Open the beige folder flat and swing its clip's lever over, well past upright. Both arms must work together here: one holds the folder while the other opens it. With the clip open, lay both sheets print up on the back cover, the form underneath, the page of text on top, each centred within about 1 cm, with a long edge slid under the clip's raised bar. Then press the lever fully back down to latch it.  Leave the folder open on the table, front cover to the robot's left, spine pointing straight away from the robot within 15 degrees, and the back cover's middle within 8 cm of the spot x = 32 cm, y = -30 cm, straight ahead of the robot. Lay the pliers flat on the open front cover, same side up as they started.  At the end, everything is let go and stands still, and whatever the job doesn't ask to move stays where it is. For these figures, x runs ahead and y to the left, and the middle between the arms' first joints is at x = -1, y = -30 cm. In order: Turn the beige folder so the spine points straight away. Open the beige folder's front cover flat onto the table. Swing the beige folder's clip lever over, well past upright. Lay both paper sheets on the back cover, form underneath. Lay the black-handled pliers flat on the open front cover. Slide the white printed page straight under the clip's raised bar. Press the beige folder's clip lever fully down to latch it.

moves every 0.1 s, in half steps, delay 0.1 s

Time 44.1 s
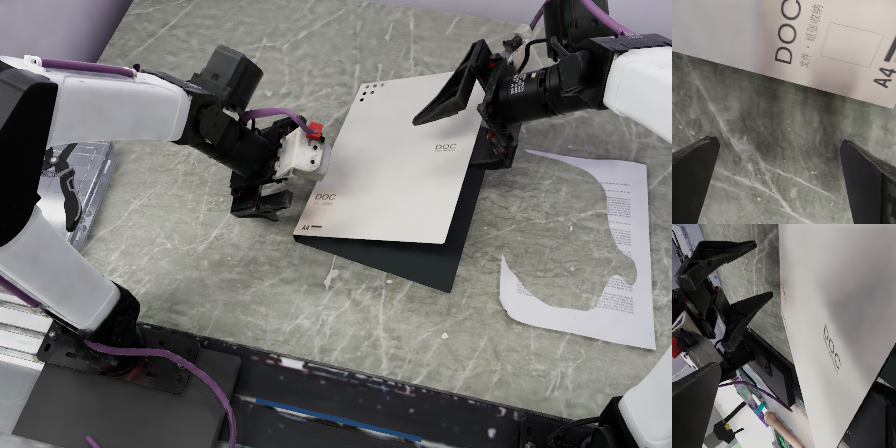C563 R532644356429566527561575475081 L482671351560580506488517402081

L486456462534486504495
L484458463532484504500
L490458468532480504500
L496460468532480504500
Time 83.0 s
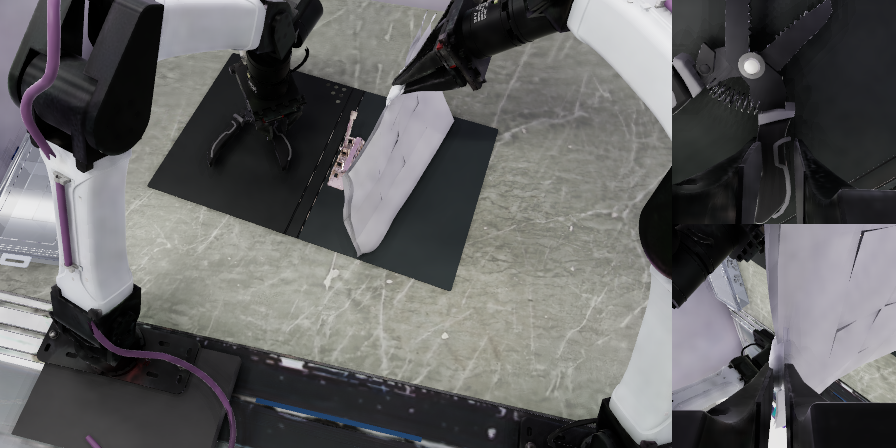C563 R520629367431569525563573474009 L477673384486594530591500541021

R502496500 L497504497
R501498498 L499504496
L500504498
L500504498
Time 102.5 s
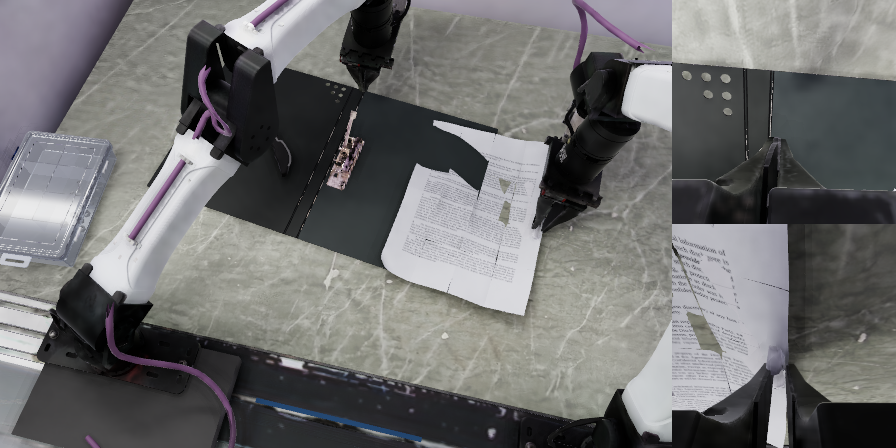C563 R575678342491600499593508464011 L514668401507596528595502468003

R433486544516502521491 L500512485494508500500
R439486544516502521491 L506500492497508495505
R445484543516502521491 L512488499502508491505
R443484543516500521491 L516476504503506489505
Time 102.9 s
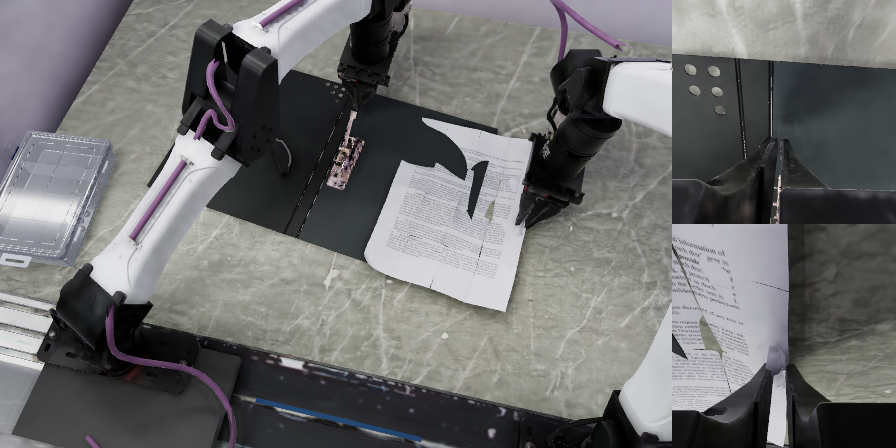C563 R570678343489599499593509463011 L512675398503598522594505467006

R443484543517500520491 L516470504505506488500
R443484543517500520491 L518460508507506486500
R445484543517500520491 L516462506507506488500
R445482543517500520491 L516458506507506488500
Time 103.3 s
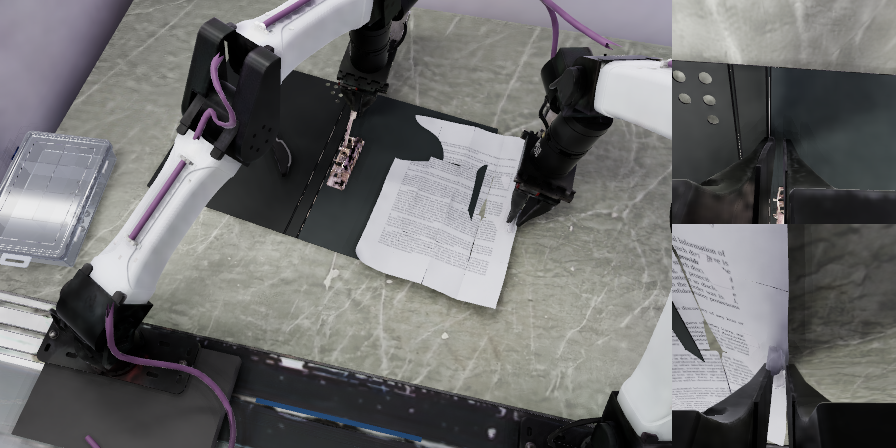C563 R567678344489599499592510463011 L512678397502598521594505467006

R451482541517498520491 L518456506507506488500
R454482540517498518491 L518456506507506488500
R458482539517498518491 L518456506505506488500
R460482539517498518491 L516456506505506488500
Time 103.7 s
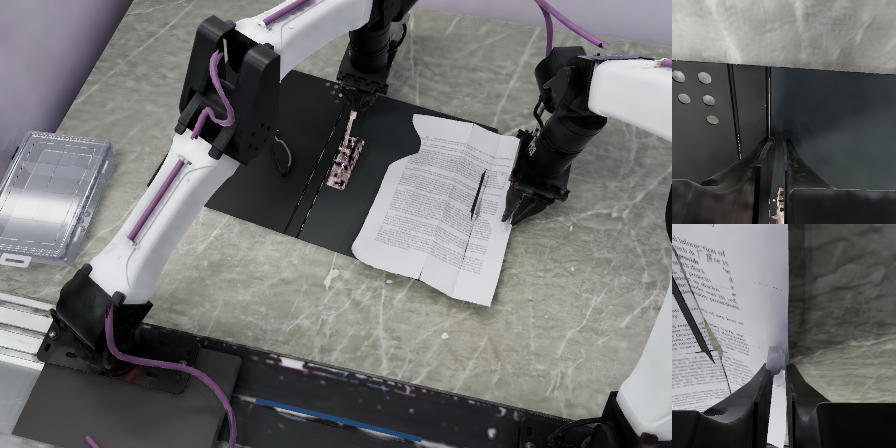C563 R566678345488599499592511463011 L512678397502598521594505467006

R460482539517498518491 L516456506505506488500
R462482538517498518491 L518456506505506488500
R464482536515498519491 L517458508505506488500
R470486530513498517491 L515460509508504490500
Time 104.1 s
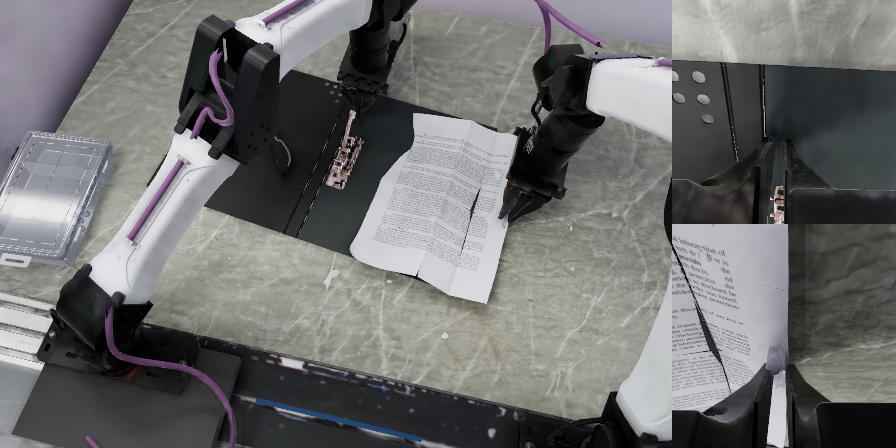C563 R563677347485599502592515464011 L512677397504598521594503466006

R480488519509500512491 L510466508506502492500
R493494504 L506480507505500495500
R503498495
R506498492 L498516499
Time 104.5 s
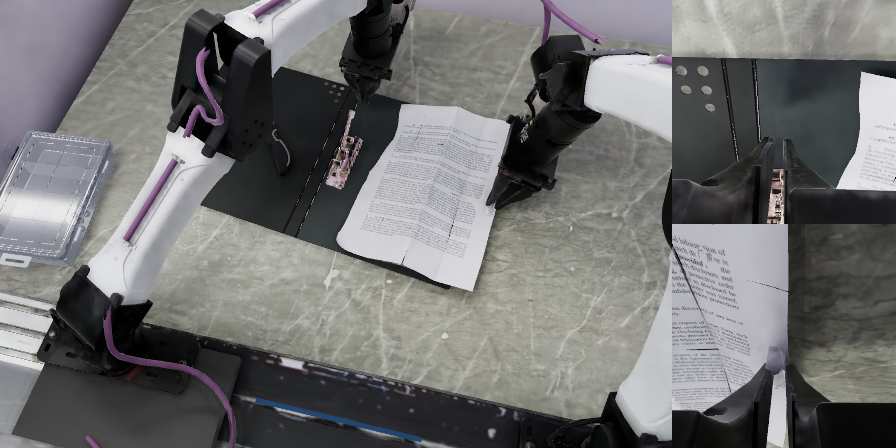C563 R560676351479597507591522465011 L514670399510596525594500465006

R506500490 L495522497
R508500490 L495520495
R506500490 L495520495
R506500490 L495520495495500505500
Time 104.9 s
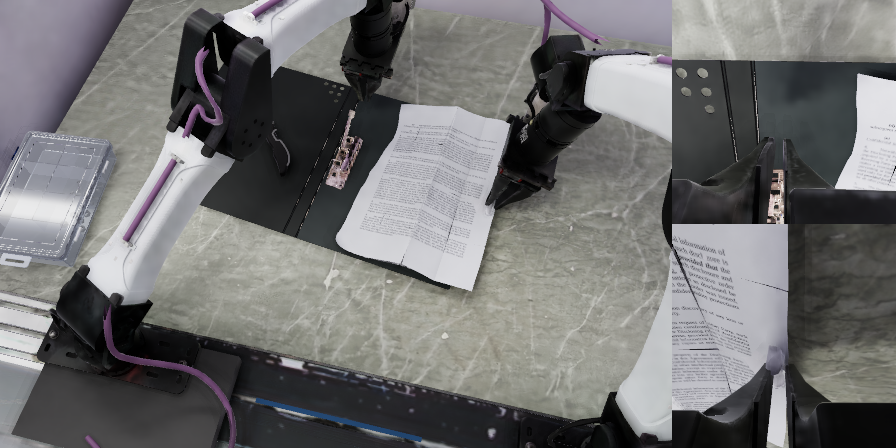C563 R560676351479597507591522465011 L514670399510596525594500465006

R506500490 L495516497
R506500490 L496514499
R504500493 L495516497
R502500493 L495516495
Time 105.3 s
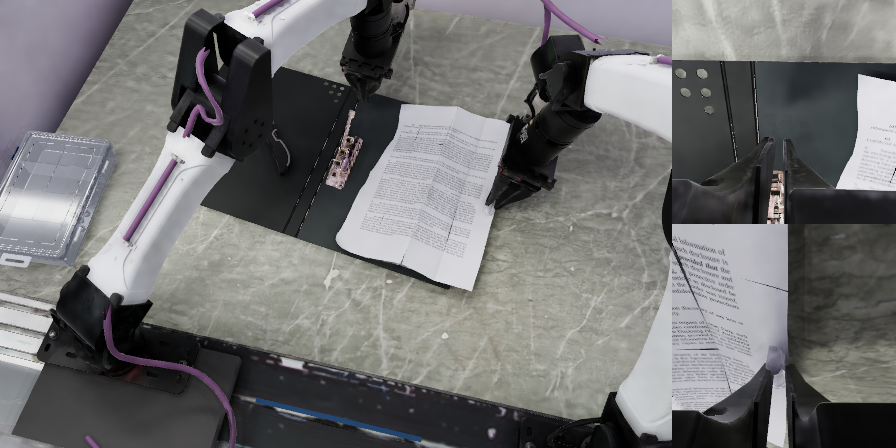C563 R560676351479597507591522465011 L515670399510596525594500465006

R502498493 L495512495
R503498495 L495504497
R501498498
R500496502 L500494502
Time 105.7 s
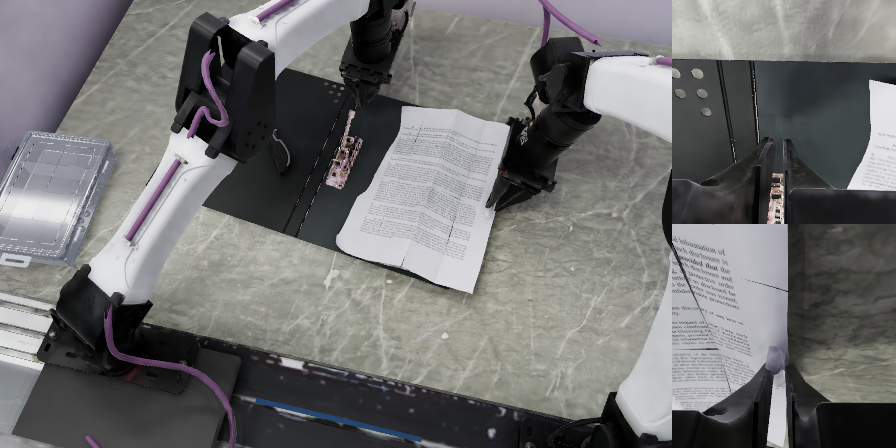C563 R560676350479598506591522465011 L514673398508597522594501465006

R500496502 L500494502
R501496504 L500494502
R500496502 L500498502
R500496502
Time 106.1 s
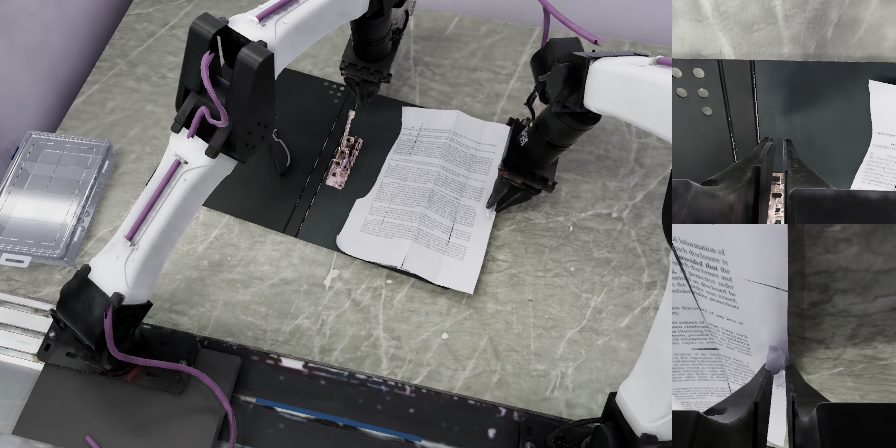C563 R560676350479598506591521465011 L514672398508597523594500465006

R500496502
hold
hold
hold
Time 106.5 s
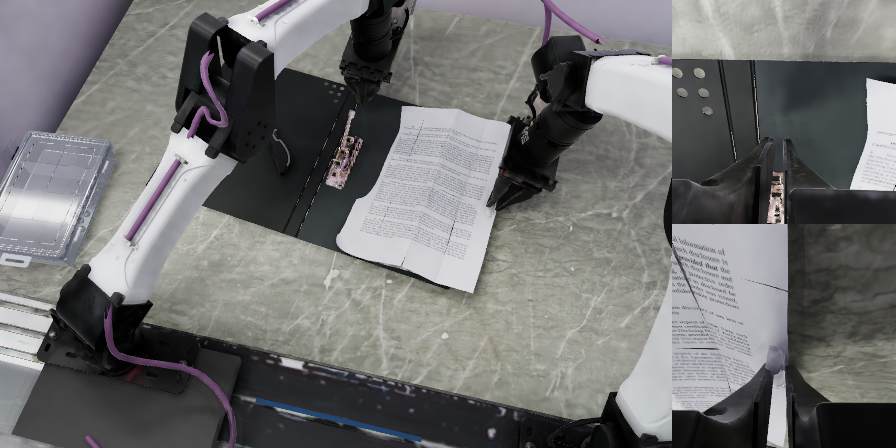C563 R560676350479598507591522465011 L514672398508597523594500465006

hold
R486502510
R474504519498498500491
R467504525
R468504529
R468512527
R474518519
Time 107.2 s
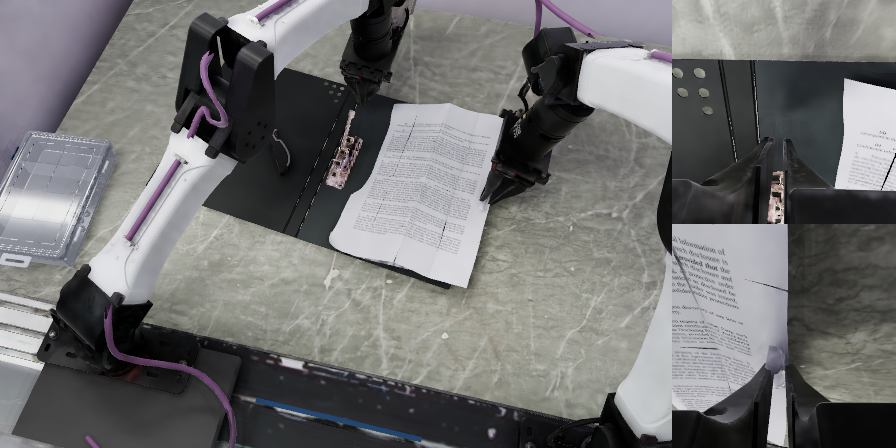C563 R556674352479598508592522467011 L514672398508597523594500465006

R476520518
R480518517
R480516517
R480516519
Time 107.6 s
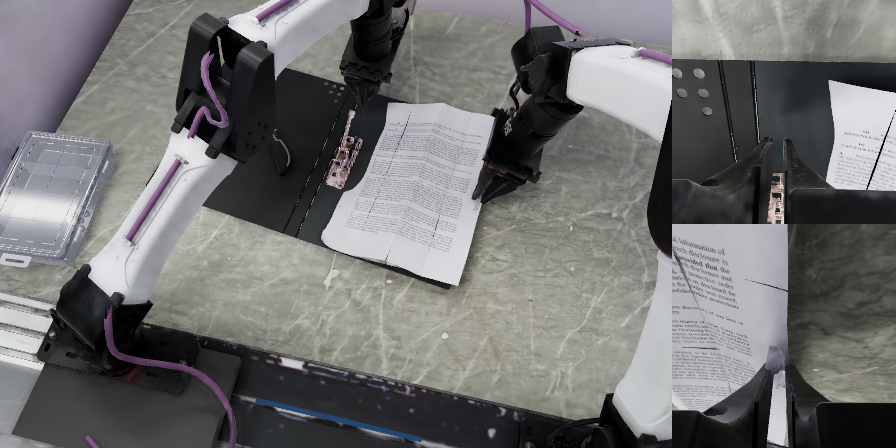C563 R554674352479598507592522466011 L514672398508597523594500465006

R476516520
R476516520
R482518517
R487518514
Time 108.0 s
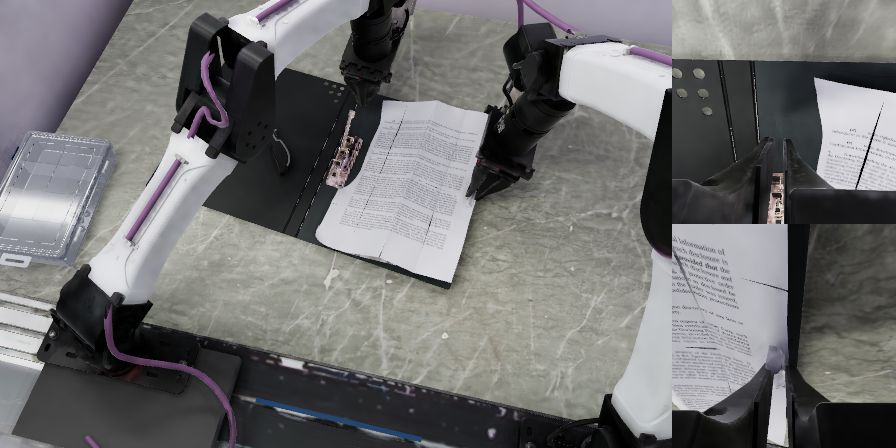C563 R552674353479598507592522466011 L514672398508597523594500465006

R493518512
R493516512
R493516512
R494516510
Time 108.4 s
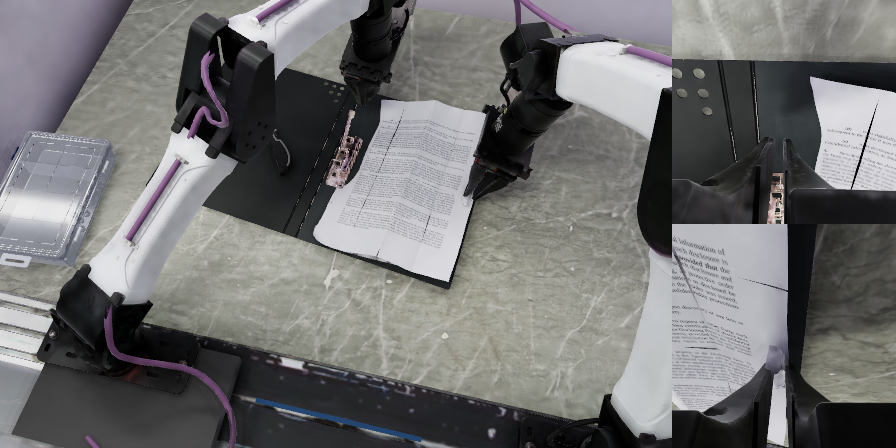C563 R551675354479598506591522465011 L514672398508597523594500465006

R495510505
R495502505
R495496505
R495496505
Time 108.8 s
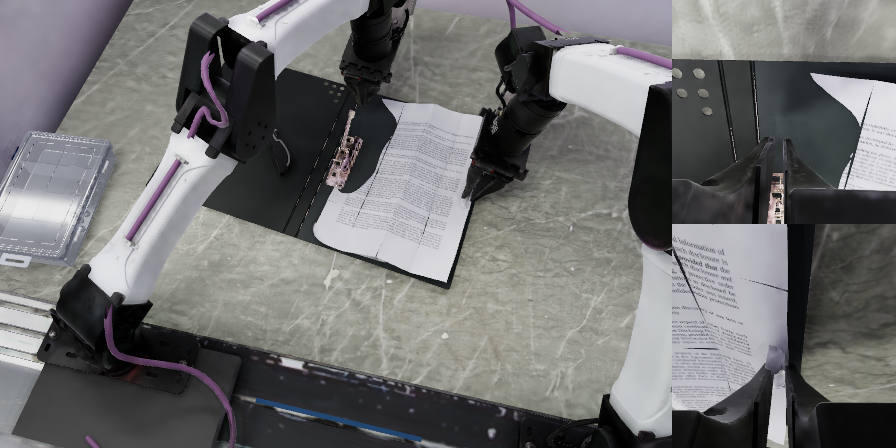C563 R551677354481598505592520465011 L514672398508597523594500465006

R497496505
R497496505
R497496505
R497496505
R497496505
R497498505
R497498503
R497498503
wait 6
R495498503
R491500506
R491500506
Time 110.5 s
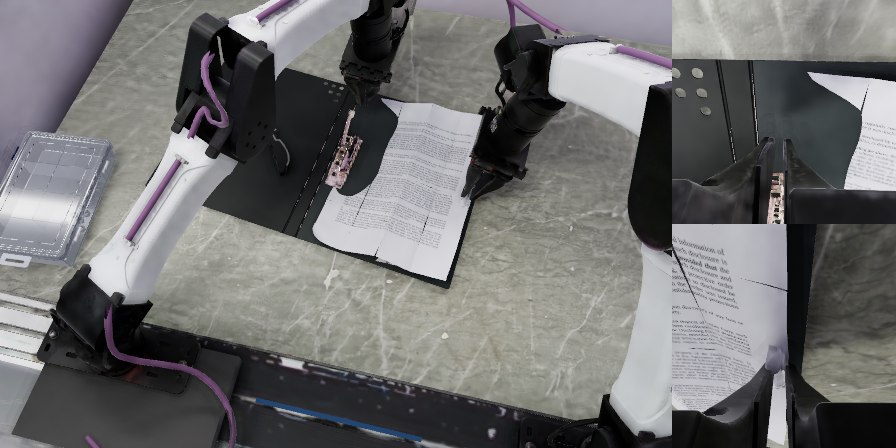C563 R551676355480598505591520465011 L514672398508597523593500465006

R493500504
R498504500
R500506498
R501506498
